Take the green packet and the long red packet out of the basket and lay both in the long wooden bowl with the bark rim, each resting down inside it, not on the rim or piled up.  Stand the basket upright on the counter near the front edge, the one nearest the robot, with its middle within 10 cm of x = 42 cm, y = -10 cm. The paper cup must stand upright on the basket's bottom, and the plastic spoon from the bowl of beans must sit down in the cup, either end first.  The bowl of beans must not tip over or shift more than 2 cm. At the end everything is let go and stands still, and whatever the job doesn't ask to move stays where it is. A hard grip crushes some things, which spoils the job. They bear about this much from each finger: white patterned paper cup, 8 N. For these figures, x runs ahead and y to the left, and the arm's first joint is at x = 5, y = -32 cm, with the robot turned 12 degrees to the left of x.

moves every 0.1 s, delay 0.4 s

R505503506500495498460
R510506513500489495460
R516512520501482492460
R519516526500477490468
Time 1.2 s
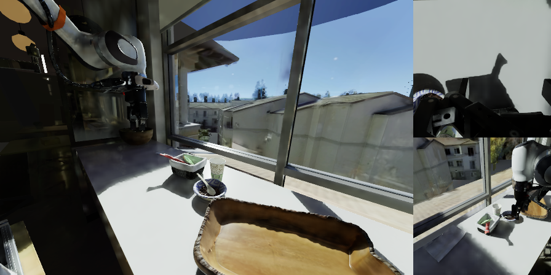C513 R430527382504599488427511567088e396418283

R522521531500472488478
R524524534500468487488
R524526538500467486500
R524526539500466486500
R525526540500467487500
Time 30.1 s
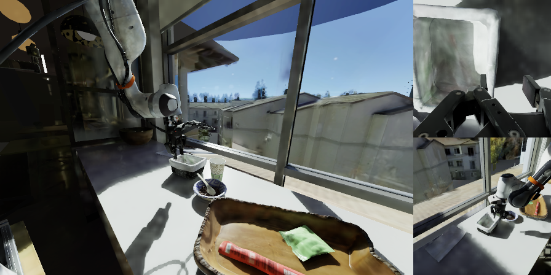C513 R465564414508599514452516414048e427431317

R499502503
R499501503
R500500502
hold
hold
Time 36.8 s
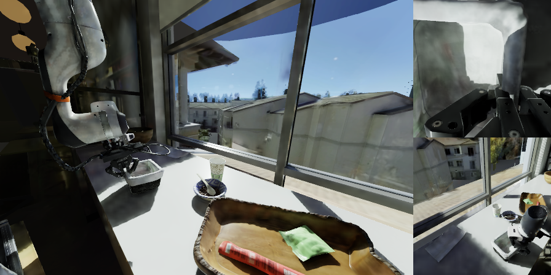C513 R412585386511599511426515435009e411428318

R501500508500500498540
R501500508500500498538
R501500508500500498528
R500501507500500498518
R500501506500500499509
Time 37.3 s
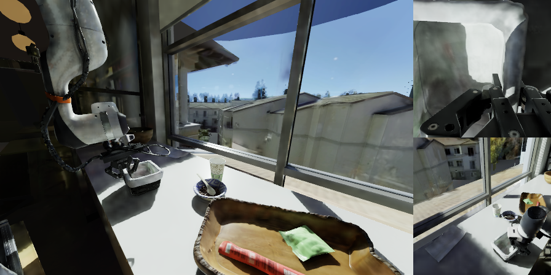C513 R412585387511599511426515435030e412428319

R500502504
R501503502
R501503501
R500503500
R500503500
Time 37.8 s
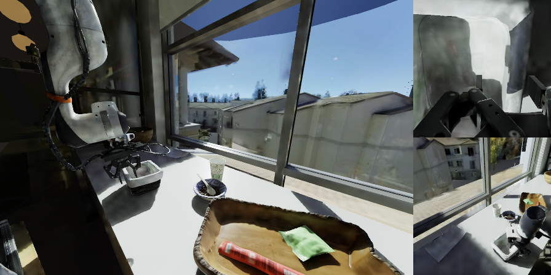C513 R412585388512599511426516435058e411428319

R500502500
hold
hold
hold
hold
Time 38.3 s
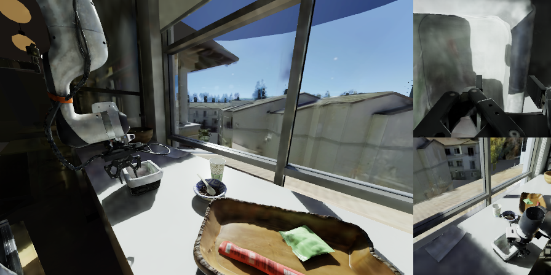C513 R412586388512599511426516435058e411428319

hold
R500483493499499499500
R500467487498498498500
R507448490494496495500
R516434492491494492500
R539432502487490486500
R557437512483488481500
R572452522480487479530
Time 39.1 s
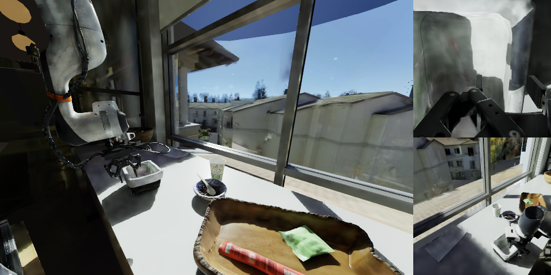C513 R412579389514599507427515434058e409426315

R579468529479488479530
R583486533479488479527
R583501535478489480518
R583509535477490481508
R583512536477490481500
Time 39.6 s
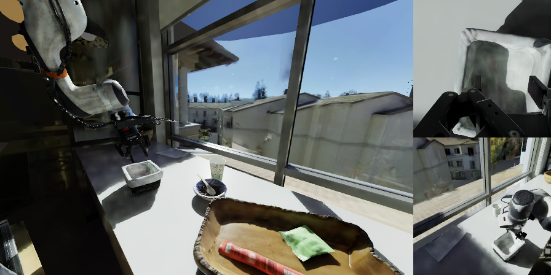C513 R431558394538592494440520423070e406423308

R583511537477490481500
R582509538477490481500
R579507538478491481500
R578506538478491482500
R575514533482491486500
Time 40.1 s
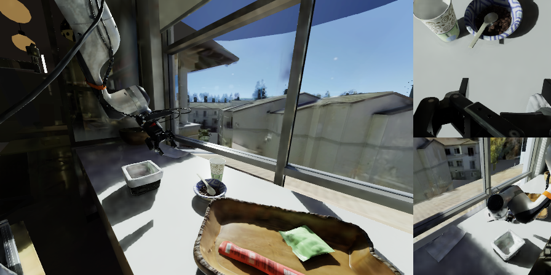C513 R464555405566573480456515411088e414433325

R573522528486491491500
R561526509490496496500
R549528493494500499500
R530522491496501502500
R515515494498500504500
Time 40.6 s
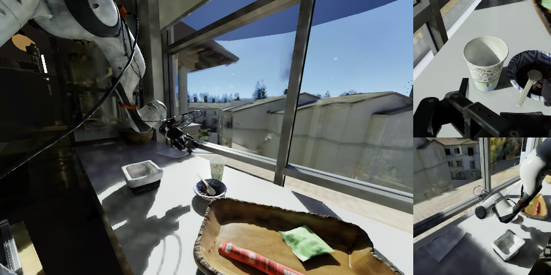C513 R495557418584549476470505405088e420448341

R504509499499500504500
R500507501499499505500
R499507501499499505500
R499508499498500505500
R499507498498500504500
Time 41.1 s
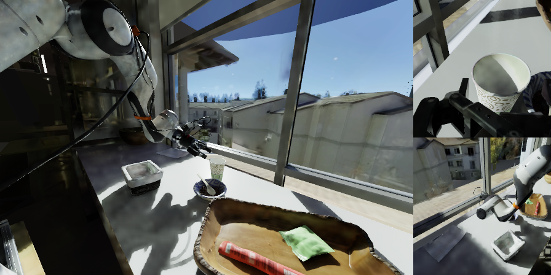C513 R507562416586544474470502405088e424455345

R499506497499501504500
R499506498499501503500
R499504498
R499502499
hold
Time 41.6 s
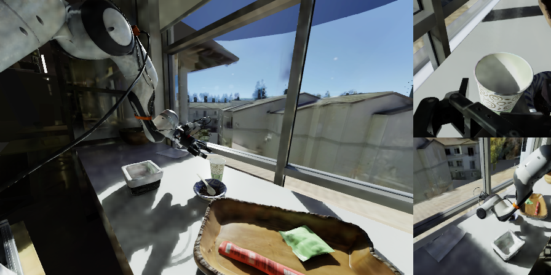C513 R507563416585546474471501404088e425455345

hold
hold
hold
hold
R502511504501499499500
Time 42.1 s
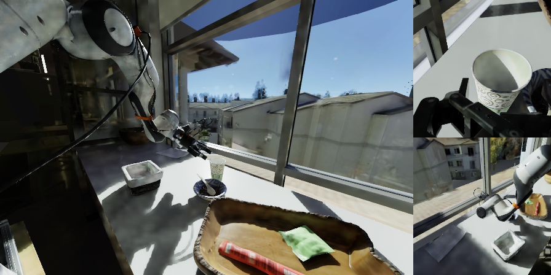C513 R507564416584547474470500405088e426456345

R505522508502499497500
R505535507503499498500
R506544505503499498500
R512542502503499498500
R517537499502498497500
R525524498501498498500
R529514497500497498500
